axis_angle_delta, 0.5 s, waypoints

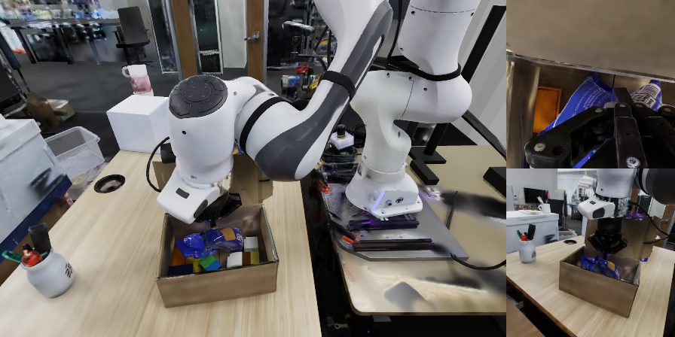R 460 209 100, 7 -28 -96, -96 -27 0, 0. Camera 370 591 537, 0 -80 -60, -100 0 0

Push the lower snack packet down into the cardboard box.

position: 0.5 0.2 -0.4; rotation: 0.66 0.26 0.71 0.5; gripper: 0.0
